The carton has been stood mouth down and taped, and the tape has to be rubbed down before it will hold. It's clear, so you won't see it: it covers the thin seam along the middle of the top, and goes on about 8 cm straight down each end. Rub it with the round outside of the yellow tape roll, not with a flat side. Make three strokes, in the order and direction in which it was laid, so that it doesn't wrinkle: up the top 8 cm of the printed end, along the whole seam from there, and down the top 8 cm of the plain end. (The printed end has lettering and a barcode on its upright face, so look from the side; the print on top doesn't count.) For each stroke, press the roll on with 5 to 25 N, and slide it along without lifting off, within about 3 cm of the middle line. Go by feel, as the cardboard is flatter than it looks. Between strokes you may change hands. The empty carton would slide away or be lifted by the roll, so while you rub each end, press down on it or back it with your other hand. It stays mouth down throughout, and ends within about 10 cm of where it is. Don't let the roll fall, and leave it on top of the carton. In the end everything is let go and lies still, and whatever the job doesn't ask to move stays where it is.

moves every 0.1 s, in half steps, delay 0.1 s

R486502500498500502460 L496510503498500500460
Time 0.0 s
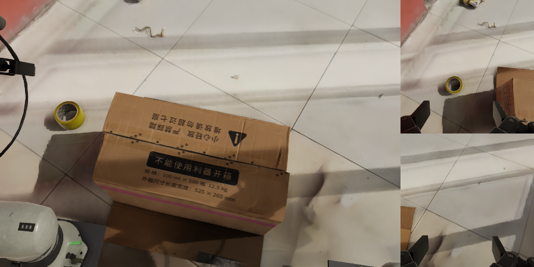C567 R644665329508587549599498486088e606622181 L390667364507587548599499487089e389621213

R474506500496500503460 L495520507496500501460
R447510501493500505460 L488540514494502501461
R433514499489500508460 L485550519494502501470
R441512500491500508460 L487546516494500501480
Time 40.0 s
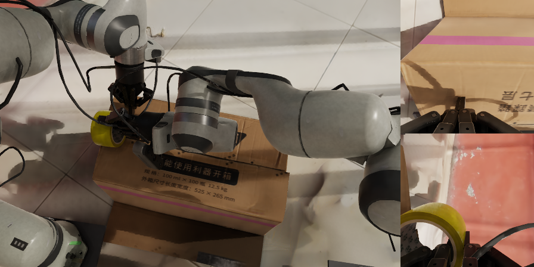C567 R434697345404519520481402503016e578620288 L449719361491590458598500479000e406599298

R532518495 L500510498
R532518495 L500510498
R533516492 L500510498
R533518492 L500510498
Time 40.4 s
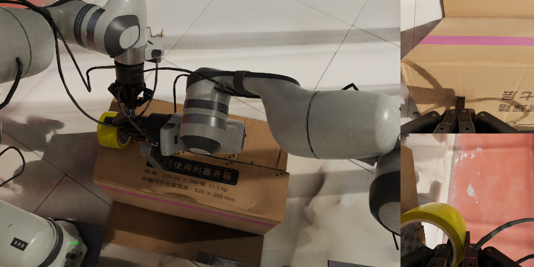C567 R439697344404519520481402503016e581617287 L449719361491590458598500479000e406599298

R533518492 L500510498
R531516493 L500510498
R533518492 L500510498
R533518492 L500510498
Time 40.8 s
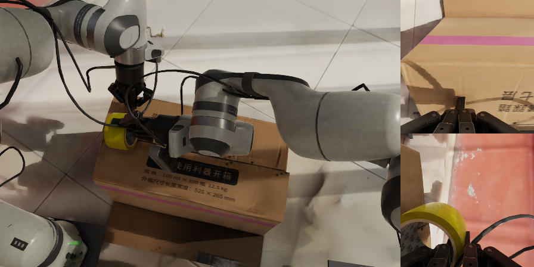C567 R443697343404519520481402503016e583615285 L449719361491590458598500479000e406599298

R533516492 L500510498
R533516492 L500510498
R533516492 L500510498
R533516492 L500510498
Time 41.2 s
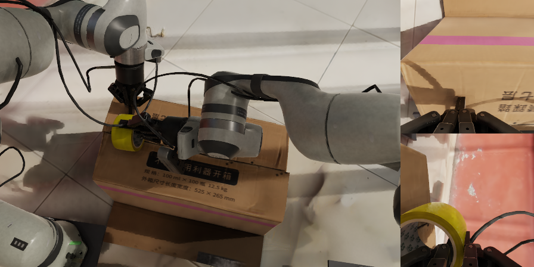C567 R448697342404519520481402503016e586612283 L449719361491590458598500479000e406599298

R533516492 L500510498
R533516492 L500510498
R533516492 L500510498
R531516493 L500510498
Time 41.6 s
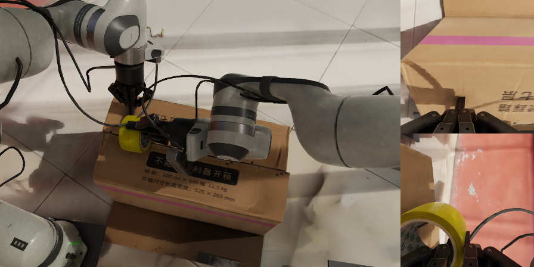C567 R453697341404519520481402503016e589609281 L449719361491590458598500479000e406599298

R531516493 L500510498
R533516492 L500510498
R533516492 L500510498
R533516490 L500510498
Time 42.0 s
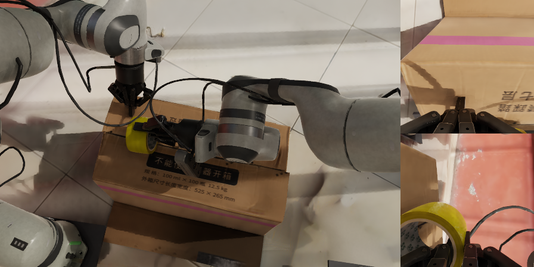C567 R458697340404519520481402503016e591607278 L449719361491590458598500479000e406599298

R531516491 L500510498
R533516490 L500510498
R533516492 L500510498
R533516492 L500510498
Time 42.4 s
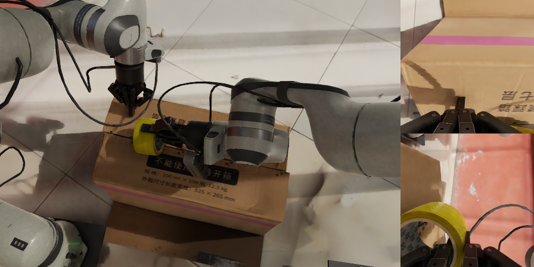C567 R463697339404519520481402503016e593605275 L449719361491590458598500479000e406599298

R531516493 L500510498
R533516490 L500510498
R533516490 L500510498
R533516490 L500510498
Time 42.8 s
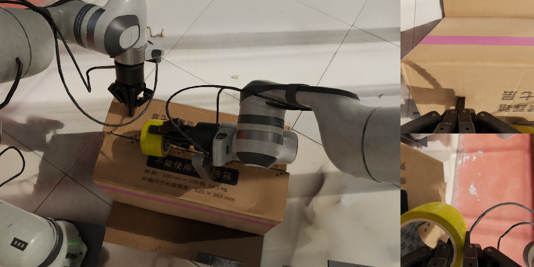C567 R468697338404519520481402503016e595603273 L449719361491590458598500479000e406599298

R531516493 L500510498
R533516492 L500510498
R533516492 L500510498
R533516492 L500510498
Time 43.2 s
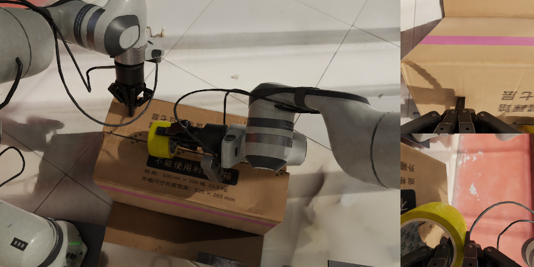C567 R473697337404519520481402503016e597601269 L449719361491590458598500479000e406599298

R533516492 L500510498
R533516492 L500510498
R533516492 L500510498
R533516490 L500510498
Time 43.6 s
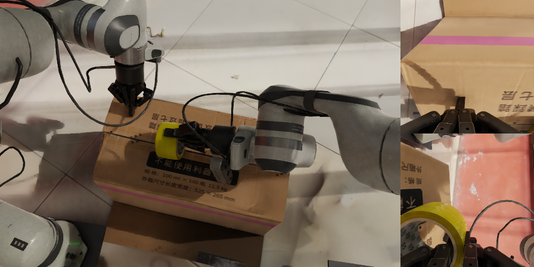C567 R478697336404519520481402503016e598600266 L449719361491590458598500479000e406599298

R533516490 L500510498
R533516490 L500510498
R533516492 L500510498
R529516493 L500510498
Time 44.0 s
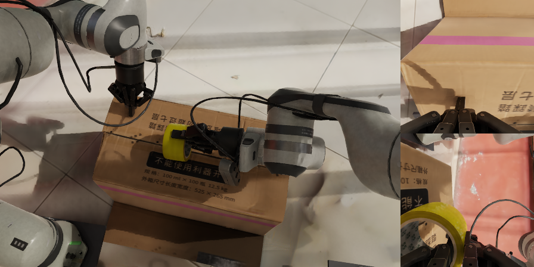C567 R483697335404519520481402503016e600598263 L449719361491590458598500479000e406599298

R527516493 L500510498
R523516494 L500510498
R523516494 L500510498
R523516494 L500510498
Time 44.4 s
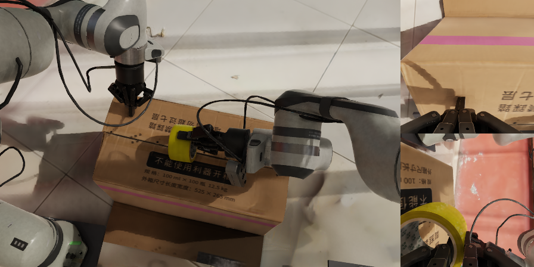C567 R486697334404519520481402503016e601598260 L449719361491590458598500479000e406599298

R521516494 L500510498
R517516495 L500510498
R515516495 L500510498
R512516496 L500510498
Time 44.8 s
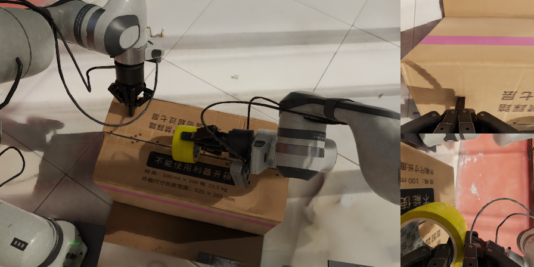C567 R488697334404519520481402503016e601597259 L449719361491590458598500479000e406599298

R512516496 L500510498
R508516497 L500510498
R508516497 L500510498
R508516497 L500510498
R508516497 L500510498
R508516497 L500510498
R508516497 L500510498
R508516497 L500510498
R508516497 L500510498
R508516497 L500510498
R508516497 L500510498
R508516497 L500510498
R510516496 L500510498
R512516496 L500510498
R513516496 L500510498
R517516495 L500510498
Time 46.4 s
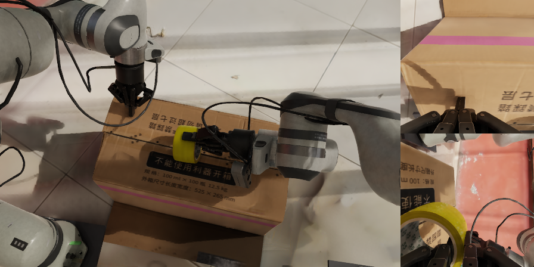C567 R489697334404519520482402503016e602597258 L449719361491590458598500479000e406599298

R519518495 L500510498
R521518494 L500510498
R525518494 L500510498
R529518493 L500510498
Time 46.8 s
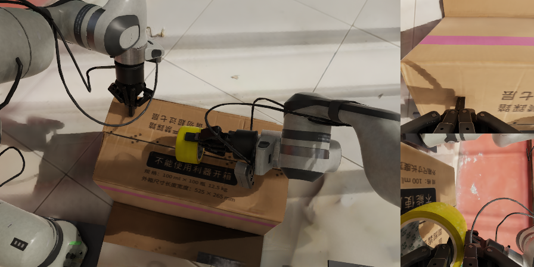C567 R491697333404519520482402503016e602597257 L449719361491590458598500479000e406599298

R531518493 L500510498
R531518491 L500510498
R533518490 L500510498
R535518490 L500510498
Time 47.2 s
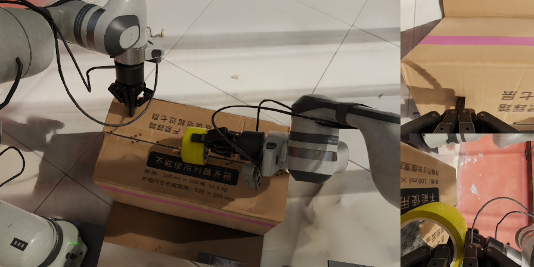C567 R495697332404519520482402503016e603596254 L449719361491590458598500479000e406599298

R535518490 L500510498
R533518492 L500510498
R533518492 L500510498
R533518492 L498510498
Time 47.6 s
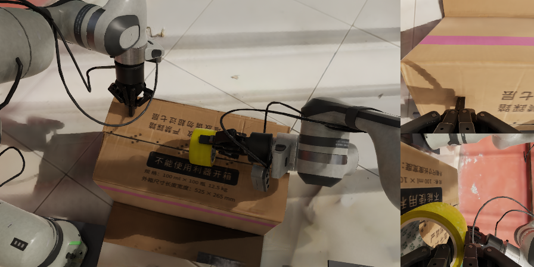C567 R500697331404519520482402503016e604595251 L449719361491590458598500479000e406599298

R535518490 L498510498
R535518490 L498510498
R535518490 L498510498
R533518490 L498510498
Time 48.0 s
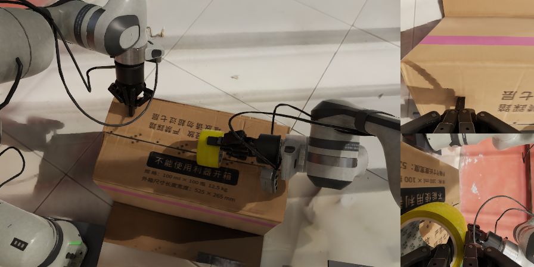C567 R505697330404519520482402503016e605595247 L449719361491590458598500479000e406599298

R533518490 L498510498
R533518490 L498510498
R533518490 L498510498
R533518490 L498510498
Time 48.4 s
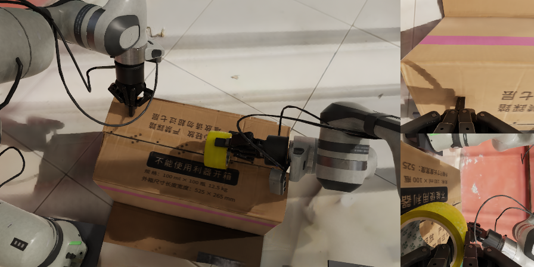C567 R510697329404518520482402503016e606595244 L449719361491590458598500479000e406599298

R535516490 L498510498
R535516490 L498510498
R533516490 L498510498
R531516491 L498510498
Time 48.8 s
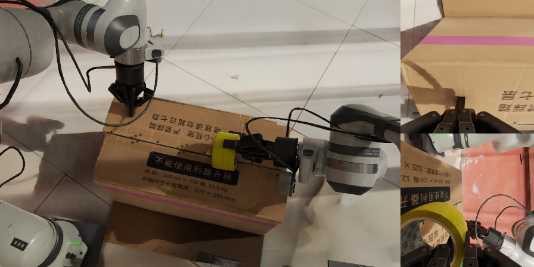C567 R515697328404519520482402503016e607595241 L449719361491590458598500479000e406599298

R531516491 L498510498
R533516490 L498510498
R533516490 L498510498
R533516490 L498510498
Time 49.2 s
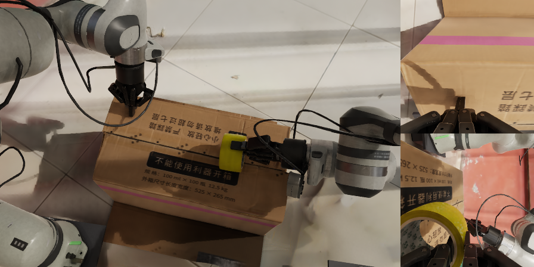C567 R520697327404519520482402503016e608594238 L449719361491590458598500479000e406599298

R533516490 L498510498
R533516490 L498510498
R533516490 L498510498
R533516490 L498510498
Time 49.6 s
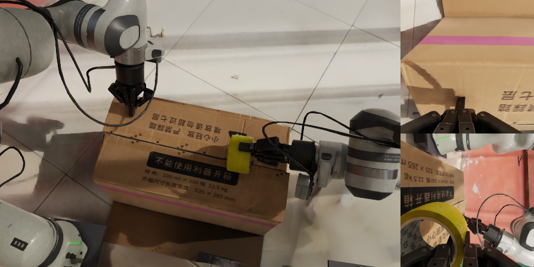C567 R525697326404519520482402503016e609595236 L449719361491590458598500479000e406599298

R533516490 L498510498
R531516491499496496490 L498508498
R531516491499494496490 L498508498
R533516490499494496490 L498508498
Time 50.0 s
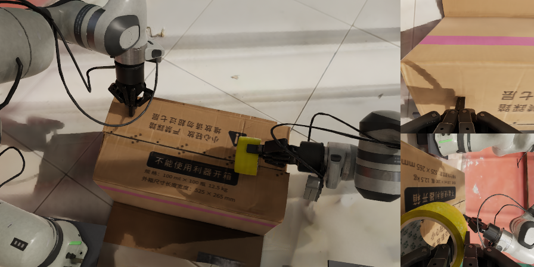C567 R530697325404519519482402503016e610595234 L449719361491590458598500479000e406599298

R531516491499492496490 L498510498
R531516491499492494490 L498510498
R531516491499490494490 L498508498
R531516493499490496490 L498508498
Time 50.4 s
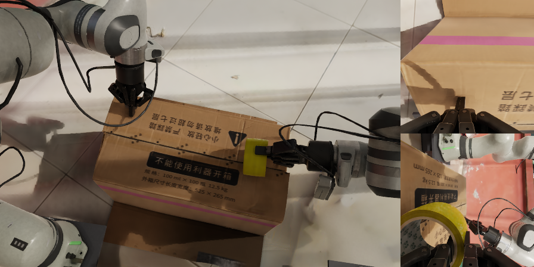C567 R535697324403519514481402502016e610595235 L449719361491590458598500479000e406599298

R531516493497490496490 L498508498
R531516493497492496490 L498508498
R529516491499492496490 L498508498
R531516491499492496490 L498508498
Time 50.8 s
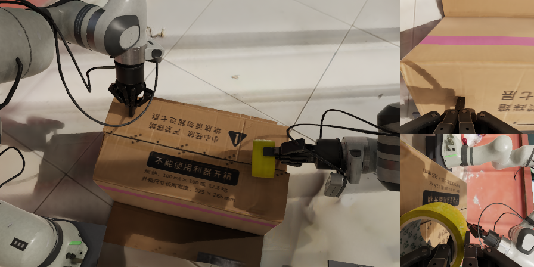C567 R540697323402519508481402501016e611594238 L449719361491590458598500479000e406599298

R531516493499490496490 L498508498
R529516493499490496490 L498508498
R529514493499490496490 L498510498
R529514493499492496490 L498510498
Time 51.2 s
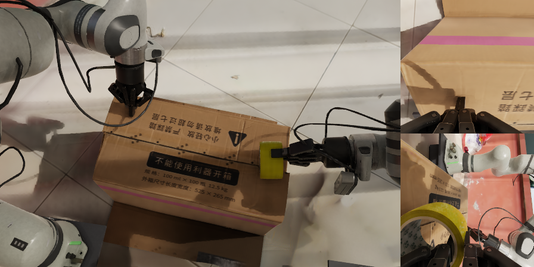C567 R545697322402519502481402500016e612594240 L449719361491590458598500479000e406599298

R529514493501492496490 L498508498
R527514493499490496490 L498508498
R527514493499490496490 L498508498
R529514493499492496490 L498508498
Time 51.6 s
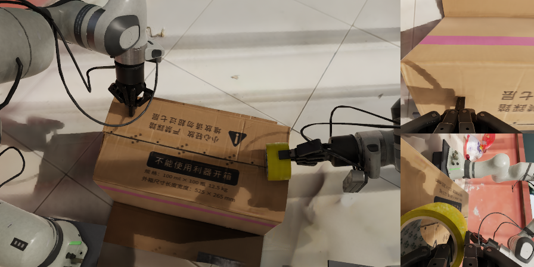C567 R549697321402519496481402498016e613594243 L449719361491590458598500479000e406599298

R529514493499492496490 L498508498
R527514493499492496490 L498508498
R527514493499492496490 L498508498
R527514493500492498490 L498510498
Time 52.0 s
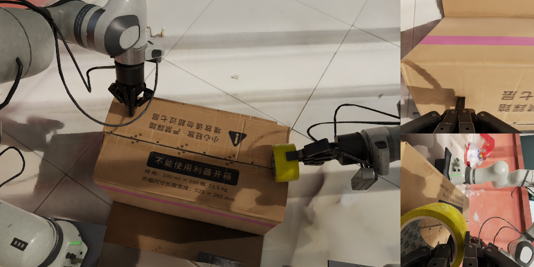C567 R554697320402519491481402498016e614594246 L449719361491590458598500479000e406599298

R519514495501494496490 L498510498
R516514497 L498508498
R515514495501496496490 L498508498
R519514495 L498508498
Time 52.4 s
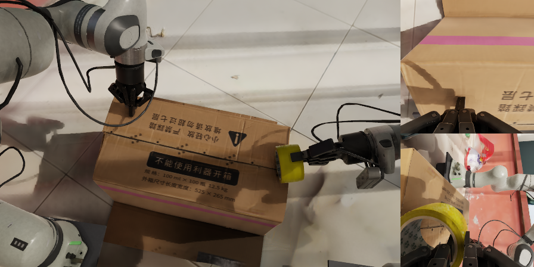C567 R556697319403519488481402497016e615594247 L449719361491590458598500479000e406599298

R522514496 L498508498
R520514497 L498508498
R518514497 L498510498
R515514495 L498510498
